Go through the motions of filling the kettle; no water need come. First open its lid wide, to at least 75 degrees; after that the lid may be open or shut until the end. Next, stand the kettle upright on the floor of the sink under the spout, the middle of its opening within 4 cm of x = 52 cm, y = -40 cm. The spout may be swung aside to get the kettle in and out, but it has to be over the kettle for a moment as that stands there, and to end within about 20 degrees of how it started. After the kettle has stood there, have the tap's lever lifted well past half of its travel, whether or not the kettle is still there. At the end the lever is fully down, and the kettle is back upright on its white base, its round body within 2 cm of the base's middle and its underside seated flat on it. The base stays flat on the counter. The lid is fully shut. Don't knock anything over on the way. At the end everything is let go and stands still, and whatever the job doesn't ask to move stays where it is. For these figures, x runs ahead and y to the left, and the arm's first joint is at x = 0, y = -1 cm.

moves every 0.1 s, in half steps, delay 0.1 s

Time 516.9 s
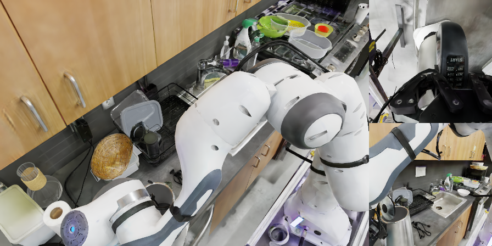C549 R471706324524591533418500557041e553587341

R494506496
R492502496
R492500496
R492500496
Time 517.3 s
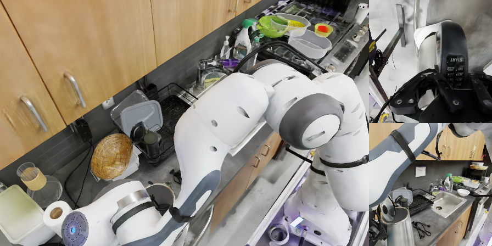C549 R471708324524591533418501557041e552588341

R495500497
R496498499
hold
hold
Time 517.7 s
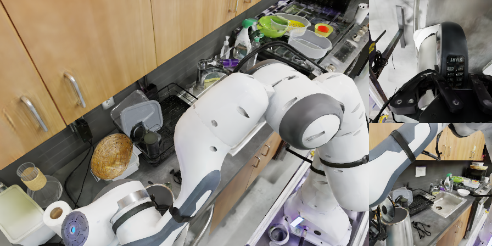C549 R471708324523592533418501557041e552588341

hold
R534492537500496500490
R570486576501492502490
R607480612499486503490
R634470636501482502490
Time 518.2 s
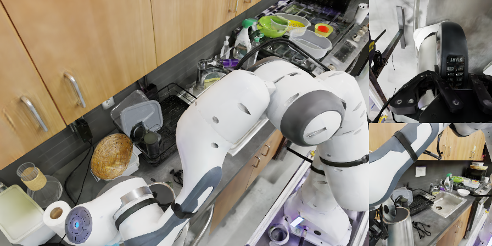C549 R473708327523592531417501556041e555586343

R655462653501480502490
R664458656501480504490
R660462649501480504490
R651466641502482506490
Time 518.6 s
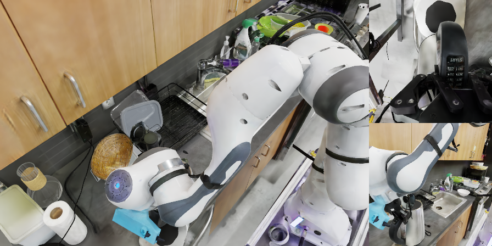C549 R489706348521592532413502549041e570575347

R640472634500484506490
R629476632500486506490
R620478633500486506490
R615480636500486506490
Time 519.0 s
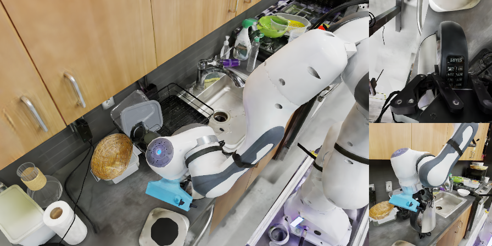C549 R508705368519593533410503543041e587568346

R611480642502484506490
R608482645503484508490
R606482646503484508490
R605482642503484508490
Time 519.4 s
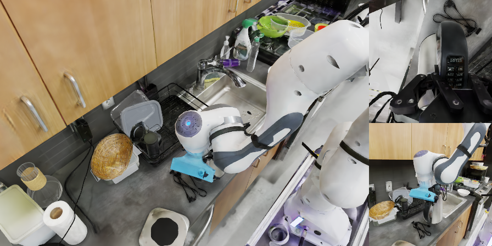C549 R523705389518593533408504539041e598566345

R602482639503484508490
R599482638503484508490
R592484636503484508490
R586484638503482509490
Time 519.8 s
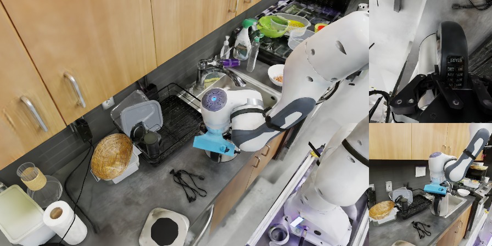C549 R540705411516593533406504534041e604565346

R574486638503484509490
R564488639503486509490
R546496643503492508490
R530502652504496507490
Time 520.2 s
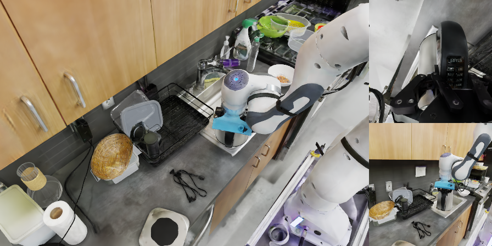C549 R554704430514593534405503530041e606565350

R514506662504498507490
R506510669504498507490
R493508629504496505490
R485504587504496505490
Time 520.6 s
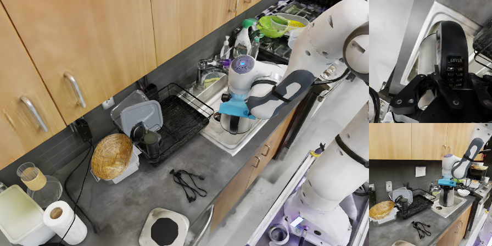C549 R561706450514593534405503531041e602567359

R477500546503496508490
R473494522503496509490
R477488514503496509490
R479484513503498509490
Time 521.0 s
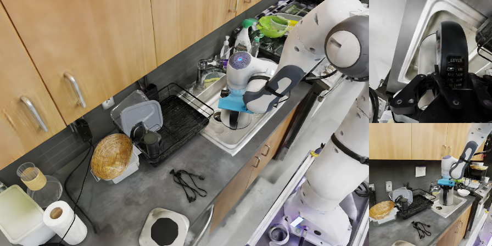C549 R561708457515593534405504530041e598569365

R483484512503498508490
R491486510502498506490
R497490505
R503494501
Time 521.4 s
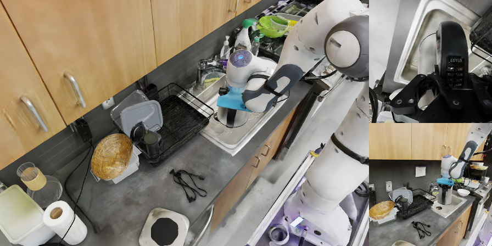C549 R559706458511593535404501529041e598569365

R503498497
R503498495
R501498496
R500498494
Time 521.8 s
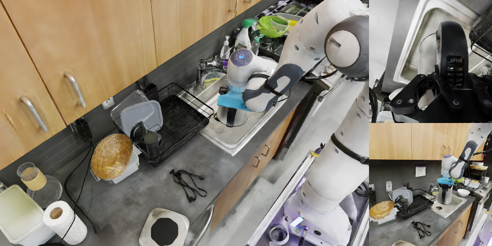C549 R559706459511593535404500529041e598569365

R501498496
R503498495
R503500495
R503500495
R503502497
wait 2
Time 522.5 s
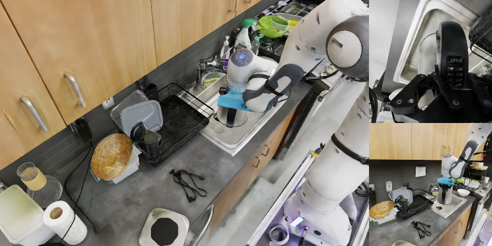C549 R559706458511593535404500529041e598569365

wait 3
R499530503
R499560503502500499490
R497588503
R496584506
R497596509
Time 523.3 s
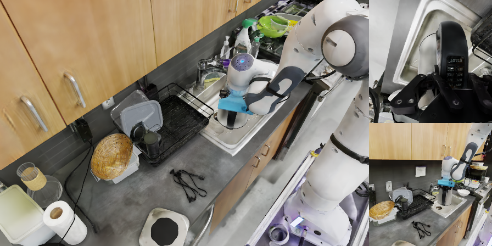C549 R559711457511593536404500528041e596570368

R495600516
R494608525
R493588523
R498594526
